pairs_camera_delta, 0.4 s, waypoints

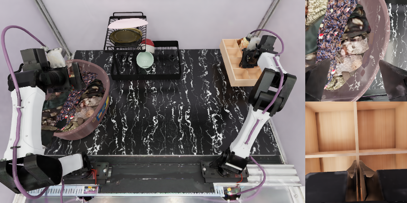R 494 -208 993, -1 -24 97, 100 -2 1, 4. L -327 -66 736, 11 -20 97, 99 -9 -13, 87. Camera 855, -1 -51 -86

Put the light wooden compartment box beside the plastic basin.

R: position x=-73 y=+106 z=-49 rotation rx=-1.0 ry=-7.0 rz=-10.1 grip=-4 | L: position x=+0 y=+0 z=+0
